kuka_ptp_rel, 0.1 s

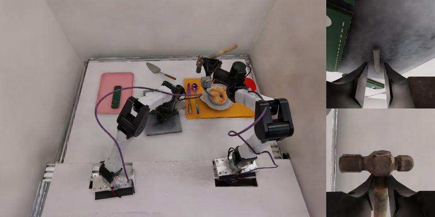R joints 0 93 51 38 -46 -89, 473 -206 275, 69 73 -6, 9 0 100, 20. L joints -46 134 107 -68 -3 18, 292 41 37, -4 11 -99, -90 -44 -2, 28. Camera -148 63 954, 49 -4 -87, -11 -99 -2

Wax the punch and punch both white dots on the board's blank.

R: GRIP(0.0)
L: PTP_REL {A1 0.01, A2 -0.21, A3 -0.17, A4 0.17, A5 0.01, A6 0.01}
L: GRIP(27.5)
